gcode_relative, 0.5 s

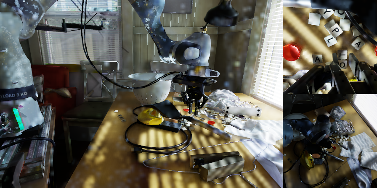R 682 -101 26, 0 0 -100, -36 93 0, 26. Camera 151 -671 315, 40 88 -27, 91 -42 1

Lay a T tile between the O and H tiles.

G91 G1 X-0.6 Y0.3 Z-0.4 A-0.1 B-0.1 C-0.1 S26.3
